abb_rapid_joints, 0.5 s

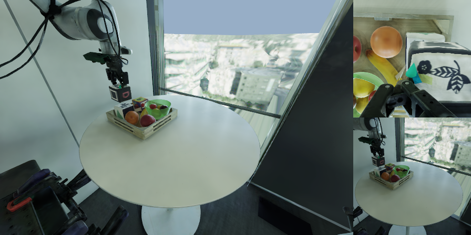R joints 15 22 7 -107 -2 130 22, 593 246 177, 1 4 -100, -5 100 4, 70. Camera 240 -365 377, 72 48 -50, 57 -82 3
MoveAbsJ [15.4,22.1,7.3,-106.9,-1.6,130.4,21.7], vmax, fine, tool0;
g_MoveTo 70.2;

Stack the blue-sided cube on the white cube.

MoveAbsJ [16.3,24.5,6.3,-106.0,-3.4,130.5,24.4], vmax, fine, tool0;
g_MoveTo 29.7;
